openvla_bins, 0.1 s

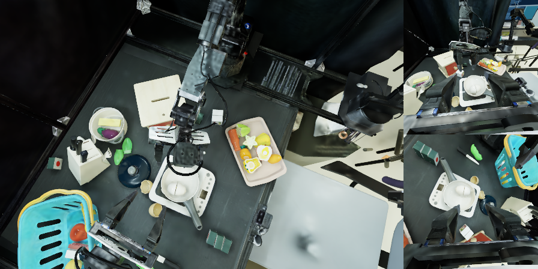R -81 80 564, -27 78 56, -95 -11 -31, 63. L -123 158 468, 45 -80 40, 89 42 -16, 69. Camera 700, 0 -27 -96

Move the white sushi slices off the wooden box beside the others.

127 123 135 148 126 119 228 128 128 128 128 128 128 253
